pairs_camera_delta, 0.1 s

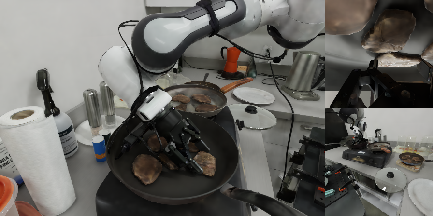R 101 131 459, 67 74 7, 39 -43 81, 73. Camera 481, 1 -88 -48

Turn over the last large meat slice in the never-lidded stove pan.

position x=+3 y=-39 z=-21 rotation rx=+0.1 ry=+0.2 rz=-0.3 grip=-40
